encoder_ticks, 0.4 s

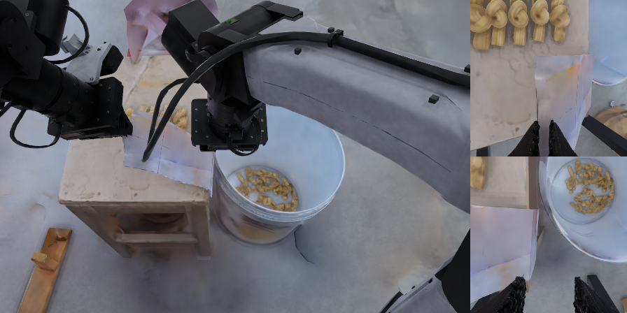R joints 32 103 80 -59 7 36, 318 -54 96, 19 -3 -98, -9 -100 1, 36. L joints -11 97 75 -53 22 -6, 344 100 119, 16 -41 -90, -17 -91 39, 8. Camera 54 0 553, 46 -12 -88, -13 -99 7
2411,3216,2958,1381,2131,2458,36,1928,3154,2906,1444,2300,1981,8

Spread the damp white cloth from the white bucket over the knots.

2408,3208,2956,1381,2127,2452,36,1989,3130,2952,1347,2316,2041,0
